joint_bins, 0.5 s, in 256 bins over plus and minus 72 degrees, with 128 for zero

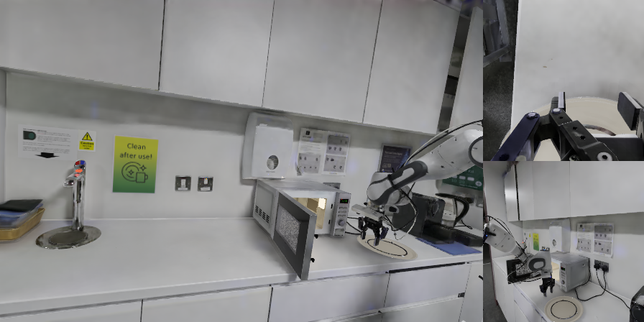R joints -4 -1 -13 -134 -1 137 75, 491 -152 63, 4 -4 -100, 100 -2 4, 59. Camera -113 967 491, 86 -51 -10, -50 -86 11

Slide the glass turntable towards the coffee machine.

128 128 128 128 128 128 129 172
